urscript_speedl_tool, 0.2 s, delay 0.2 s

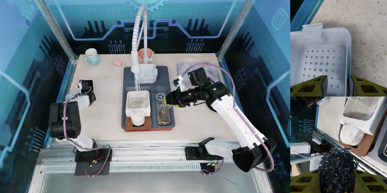R 99 666 354, -79 61 5, 61 76 21, 31. L -403 885 517, -50 73 47, 84 28 46, 27. Camera 940, -1 86 50, 100 1 0

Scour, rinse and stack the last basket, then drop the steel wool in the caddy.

speedl(in_tool([0.000, 0.000, 0.000, 0.00, 0.00, 0.00]), a=5) # right
rq_move(254) # right
speedl(in_tool([0.004, -0.002, 0.031, -0.01, 0.01, 0.00]), a=5) # left
rq_move(178) # left
